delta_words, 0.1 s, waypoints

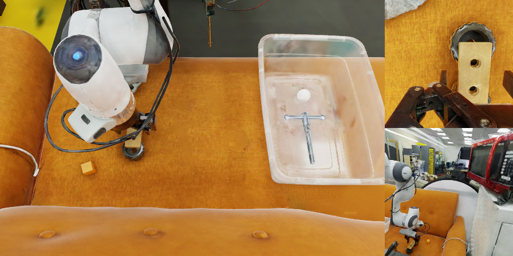R -158 629 317, 2 99 16, 100 -1 -3, 72. Camera 674, 0 89 46, 100 0 0

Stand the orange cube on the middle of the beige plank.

R up 1 tipaway 0 close 1
